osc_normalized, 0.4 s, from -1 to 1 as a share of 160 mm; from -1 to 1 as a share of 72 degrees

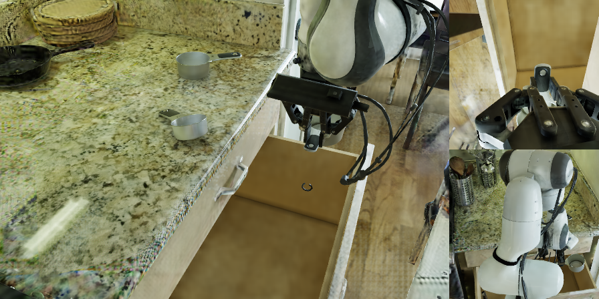R 372 -182 -64, 1 -14 -99, 100 9 0, 26. Camera 159 443 379, 45 -67 -59, -83 -56 0

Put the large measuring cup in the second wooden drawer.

[0.010, 0.001, -0.701, 0.051, 0.009, 0.002, 1.00]
